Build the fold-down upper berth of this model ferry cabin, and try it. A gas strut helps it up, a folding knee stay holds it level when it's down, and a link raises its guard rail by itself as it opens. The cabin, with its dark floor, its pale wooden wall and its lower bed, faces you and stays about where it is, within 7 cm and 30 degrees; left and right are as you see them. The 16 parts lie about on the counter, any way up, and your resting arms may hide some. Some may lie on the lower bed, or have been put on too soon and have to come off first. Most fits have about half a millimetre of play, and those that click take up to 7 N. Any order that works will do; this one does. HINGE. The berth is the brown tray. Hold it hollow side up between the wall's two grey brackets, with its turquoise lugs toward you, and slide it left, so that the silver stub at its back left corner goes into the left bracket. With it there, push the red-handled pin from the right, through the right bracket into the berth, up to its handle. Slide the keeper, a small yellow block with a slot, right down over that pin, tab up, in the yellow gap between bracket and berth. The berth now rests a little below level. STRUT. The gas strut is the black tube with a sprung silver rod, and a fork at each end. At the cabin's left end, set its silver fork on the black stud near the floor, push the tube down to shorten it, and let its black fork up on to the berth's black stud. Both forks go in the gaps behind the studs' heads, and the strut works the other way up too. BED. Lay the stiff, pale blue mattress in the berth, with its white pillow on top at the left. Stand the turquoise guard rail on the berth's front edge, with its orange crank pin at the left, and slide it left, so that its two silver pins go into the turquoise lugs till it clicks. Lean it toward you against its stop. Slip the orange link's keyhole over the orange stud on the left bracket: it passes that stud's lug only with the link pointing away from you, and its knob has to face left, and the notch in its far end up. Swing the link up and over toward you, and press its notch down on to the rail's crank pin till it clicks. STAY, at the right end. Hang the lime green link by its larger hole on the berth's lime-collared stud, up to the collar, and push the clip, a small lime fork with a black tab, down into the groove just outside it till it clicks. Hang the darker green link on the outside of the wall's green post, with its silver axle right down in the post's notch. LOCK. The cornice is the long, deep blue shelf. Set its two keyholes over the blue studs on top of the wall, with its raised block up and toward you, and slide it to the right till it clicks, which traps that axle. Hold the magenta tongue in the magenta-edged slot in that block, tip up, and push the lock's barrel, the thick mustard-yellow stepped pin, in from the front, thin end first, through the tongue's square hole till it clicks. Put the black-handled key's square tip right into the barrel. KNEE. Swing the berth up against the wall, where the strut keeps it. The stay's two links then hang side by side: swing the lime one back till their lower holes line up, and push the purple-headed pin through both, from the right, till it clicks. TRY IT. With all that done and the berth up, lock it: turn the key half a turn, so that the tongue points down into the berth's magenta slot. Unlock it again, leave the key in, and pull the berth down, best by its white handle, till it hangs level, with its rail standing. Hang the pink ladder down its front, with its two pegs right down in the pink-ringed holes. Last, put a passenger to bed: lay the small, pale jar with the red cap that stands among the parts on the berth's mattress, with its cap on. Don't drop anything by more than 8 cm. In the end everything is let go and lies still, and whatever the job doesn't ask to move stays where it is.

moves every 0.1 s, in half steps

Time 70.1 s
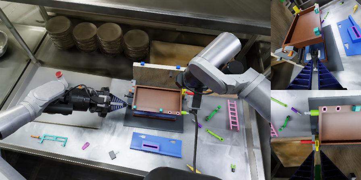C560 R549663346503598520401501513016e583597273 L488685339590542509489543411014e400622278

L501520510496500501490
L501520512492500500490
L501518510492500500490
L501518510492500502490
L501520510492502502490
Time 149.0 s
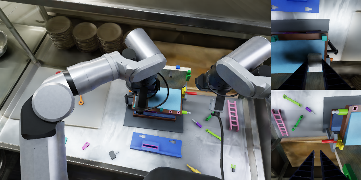C560 R566662343503598520401501513016e593594266 L504670343498600506401497512034e453597297

L500496500494500500490
L500494500494500500490
L501494502492500500490
L501492502492500500490e522494496
L500494500e513490494
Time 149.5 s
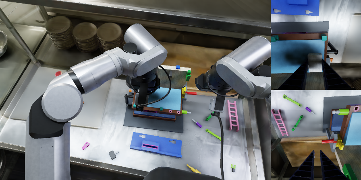C560 R566662343503598520401501513016e593594266 L504669343497600500401497512034e457597297

L500494500
L500494500
L500494500
L500496500
L500496500
L500496500
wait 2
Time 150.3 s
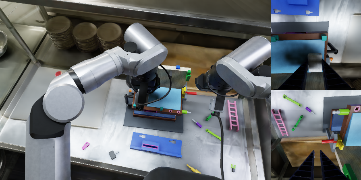C560 R566662343503598520401501513016e595595266 L504669343497600500401497512034e457597297

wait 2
R480516489497504513500e512510497
R435542457489512544500e546532486
R396550422480524574500e581554468
R385526404475534585500e594562448
R404494412477534577500e582554441
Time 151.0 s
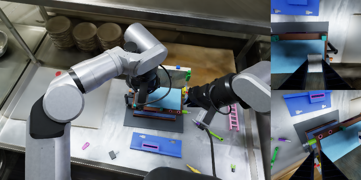C560 R545669328455589511419454536016e607603260 L504669343497600500401497512034e457597297

R443482441484522550500e552534455
R478492473493508519500e522514480
R494498493
hold
hold
hold
